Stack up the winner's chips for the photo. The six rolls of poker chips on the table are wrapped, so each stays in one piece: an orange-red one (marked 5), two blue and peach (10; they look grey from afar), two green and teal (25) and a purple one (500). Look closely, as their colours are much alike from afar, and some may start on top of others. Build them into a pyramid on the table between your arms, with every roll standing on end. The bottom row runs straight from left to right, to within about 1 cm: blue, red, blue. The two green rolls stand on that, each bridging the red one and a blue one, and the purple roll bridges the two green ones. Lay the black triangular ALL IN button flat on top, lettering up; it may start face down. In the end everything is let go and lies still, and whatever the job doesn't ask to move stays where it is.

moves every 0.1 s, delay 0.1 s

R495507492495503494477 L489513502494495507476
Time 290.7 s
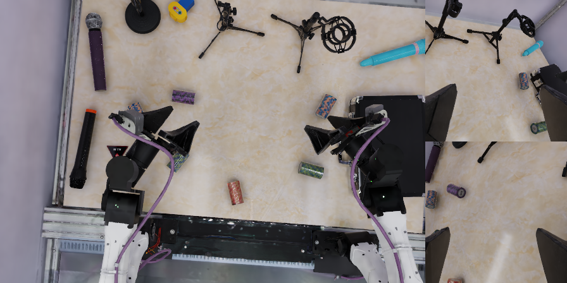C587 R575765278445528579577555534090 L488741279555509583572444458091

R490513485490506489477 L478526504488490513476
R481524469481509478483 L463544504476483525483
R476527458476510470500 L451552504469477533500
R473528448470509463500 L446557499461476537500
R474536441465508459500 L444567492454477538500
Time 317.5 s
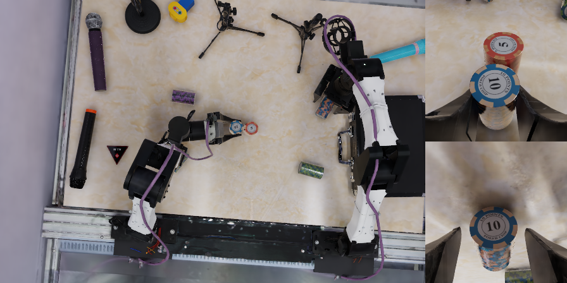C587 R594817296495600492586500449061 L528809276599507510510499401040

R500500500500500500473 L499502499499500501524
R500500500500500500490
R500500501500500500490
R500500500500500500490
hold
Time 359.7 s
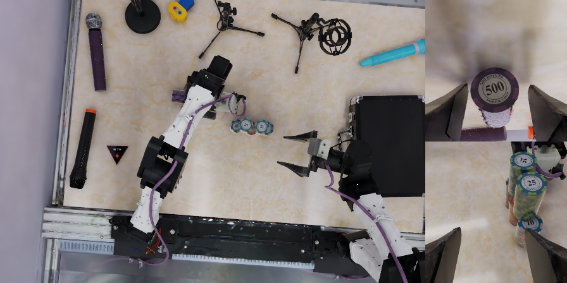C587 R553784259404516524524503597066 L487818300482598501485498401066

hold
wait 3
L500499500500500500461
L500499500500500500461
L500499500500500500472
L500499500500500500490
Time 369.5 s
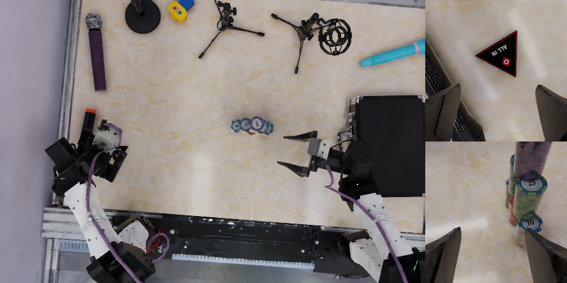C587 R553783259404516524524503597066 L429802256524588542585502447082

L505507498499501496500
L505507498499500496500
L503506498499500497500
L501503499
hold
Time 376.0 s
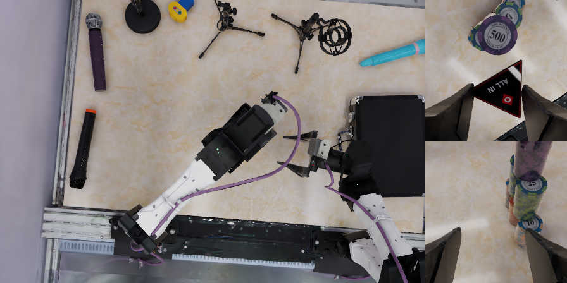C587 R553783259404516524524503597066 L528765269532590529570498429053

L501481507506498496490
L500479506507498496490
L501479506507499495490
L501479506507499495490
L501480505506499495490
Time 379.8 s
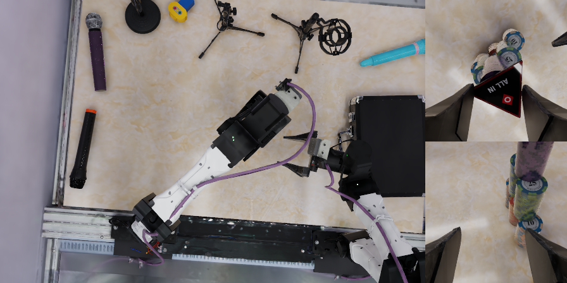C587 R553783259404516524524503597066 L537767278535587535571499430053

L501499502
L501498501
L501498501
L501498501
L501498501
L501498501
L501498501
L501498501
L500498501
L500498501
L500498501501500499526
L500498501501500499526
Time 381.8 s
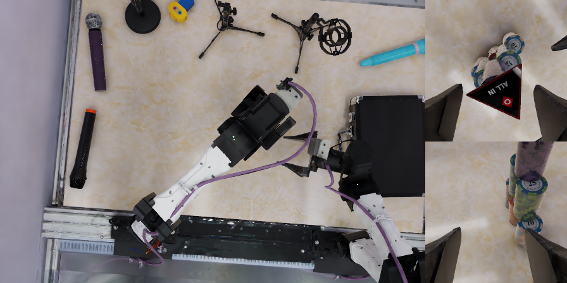C587 R553783259404516524524503597066 L537767278535587536571500430078

L443456481499504500500
L425452481500504499500
L418457480499503499500
L429474481497502501500
L444490485495501502500
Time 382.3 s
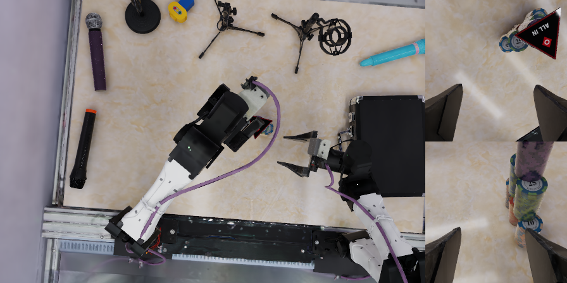C587 R553783259404516524524503597066 L514750277537584541573502431078

L470504487493503503500
L487510487493504502500
L499508486494505501500
L501507487494504500500
L501503488495503500500
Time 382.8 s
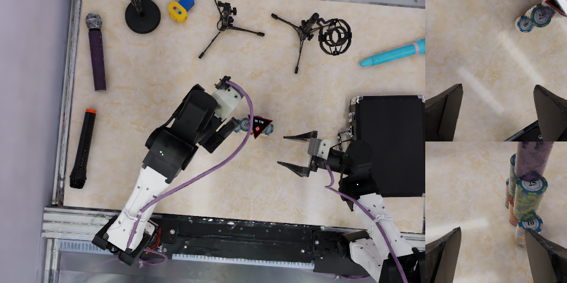C587 R553783259404516524524503597066 L503749277535585540573502432078

L501503489495502500500
L500502490496502500500
L500501494
L500500497
hold
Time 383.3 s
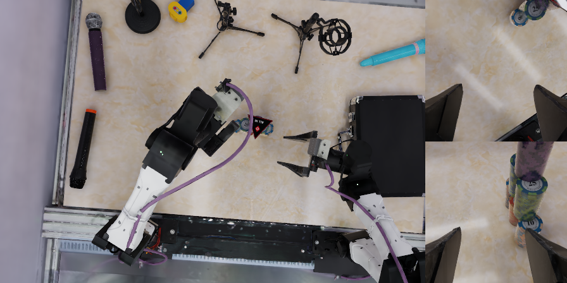C587 R553783259404516524524503597066 L503750274535587536572499430078

hold
hold
hold
hold
hold
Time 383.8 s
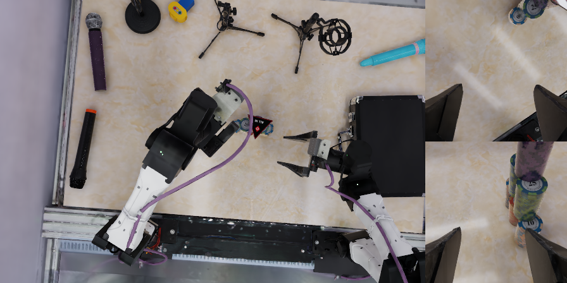C587 R553783259404516524524503597066 L503750274535587535572499430078

hold
hold
hold
hold
hold
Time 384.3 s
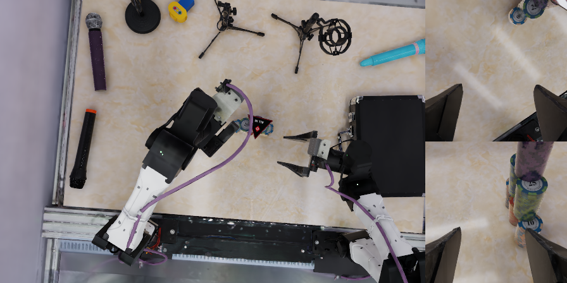C587 R553783259404516524524503597066 L503750274535587535572499430078

hold
hold
hold
hold
hold
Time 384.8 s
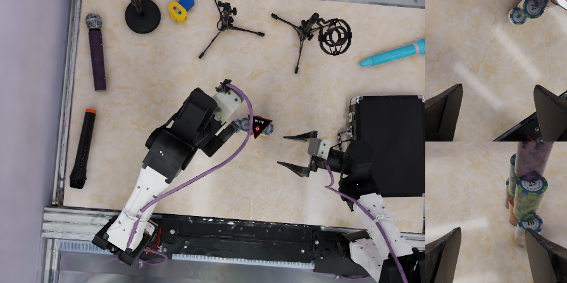C587 R553783259404516524524503597066 L503750274535587535572499430078

done
